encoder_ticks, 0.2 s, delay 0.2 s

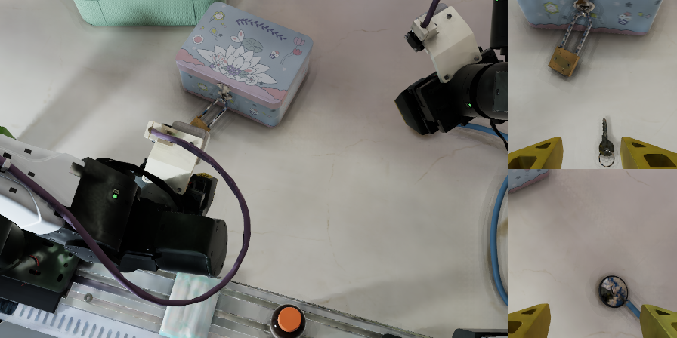R joints 16 77 54 -33 -10 -31, 324 -185 143, 48 32 -82, 73 -66 16, 53. L joints -84 81 36 -34 -48 -74, 151 88 75, 75 -5 -66, -7 -100 -1, 33. Camera -92 -70 701, 40 11 -91, 28 -96 0
2229,2922,2661,1676,1932,1696,53,1094,2967,2461,1657,1502,1206,33

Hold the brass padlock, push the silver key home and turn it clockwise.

2261,2948,2718,1595,1949,1657,52,1054,3054,2516,1593,1508,1119,32
